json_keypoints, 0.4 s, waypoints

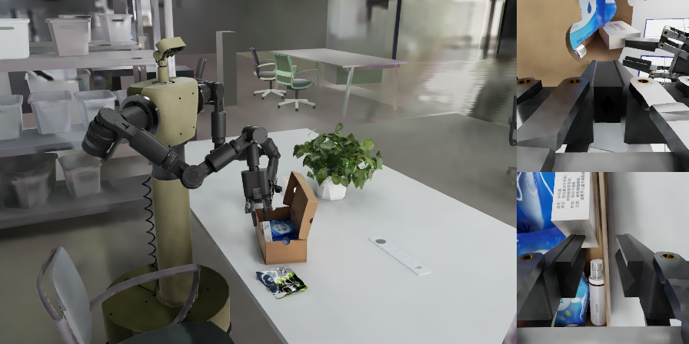R 446 -106 110, 15 -8 -99, -90 -42 -10, 26. L 415 55 105, 21 -93 -31, 7 -31 95, 0. Camera 990 -1614 895, -32 88 -34, 94 34 0
{"right": {"points": [428.4, -97.1, 227.9, 467.0, -96.6, 111.9, 425.1, -116.2, 107.2]}, "left": {"points": [390.4, 166.2, 142.9, 415.8, 52.0, 114.7, 414.3, 58.1, 95.7]}}

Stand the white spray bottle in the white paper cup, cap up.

{"right": {"points": [441.5, -118.7, 252.6, 479.9, -119.3, 136.5, 436.9, -138.7, 132.0]}, "left": {"points": [391.1, 169.7, 140.8, 415.6, 55.6, 111.0, 414.0, 62.0, 92.1]}}
